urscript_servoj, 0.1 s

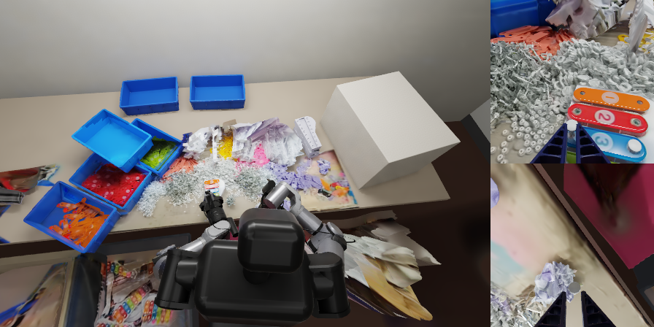R joints -40 -26 39 -95 -42 87 76, 354 -52 36, 6 14 -99, -91 42 1, 15. L joints -14 26 -51 -92 -53 75 -11, 432 239 54, 86 41 -30, 43 -90 0, 10. Camera -49 38 1284, 48 0 -88, 4 -100 2
servoj([-0.7015, -0.4544, 0.6883, -1.6665, -0.7277, 1.5264, 1.3311]) # right
rq_move(217) # right
servoj([-0.2526, 0.4471, -0.8952, -1.5993, -0.9330, 1.3123, -0.1965]) # left
rq_move(231) # left

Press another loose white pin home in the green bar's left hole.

servoj([-0.6984, -0.4481, 0.6970, -1.6490, -0.7194, 1.5099, 1.3239]) # right
rq_move(215) # right
servoj([-0.2539, 0.4440, -0.8973, -1.5799, -0.9378, 1.3051, -0.2096]) # left
rq_move(255) # left
